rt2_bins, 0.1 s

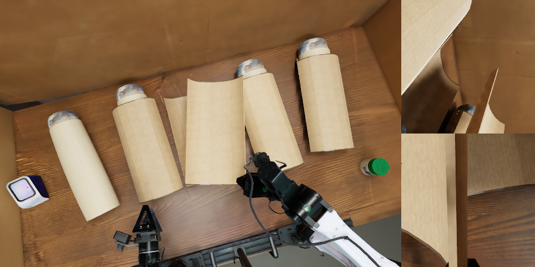R 255 -47 205, 29 51 -81, -26 -78 -57, 4. L 246 261 228, 95 -16 -25, 24 -7 97, 70. Camera 313 70 1034, 15 -4 -99, -28 -96 0

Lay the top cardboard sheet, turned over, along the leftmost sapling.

0 129 128 133 129 127 126 255 128 122 128 127 126 126 80
